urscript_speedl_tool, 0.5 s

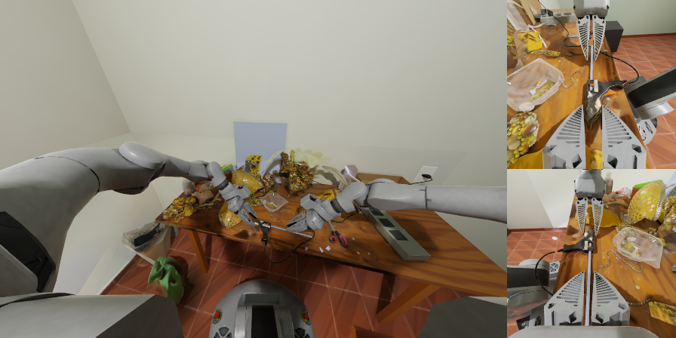R 165 589 452, -61 76 20, 31 0 95, 19. L -7 601 503, 58 80 -18, -30 0 -95, 40. Base. Camera 623, -1 50 87, 100 1 0

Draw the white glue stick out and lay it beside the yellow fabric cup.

speedl(in_tool([-0.019, -0.001, 0.023, 0.00, -0.01, 0.00]), a=5) # right
rq_move(255) # right
speedl(in_tool([-0.001, -0.001, 0.000, 0.00, 0.00, 0.00]), a=5) # left
rq_move(189) # left
set_base([0.000, 0.000, 0.000])
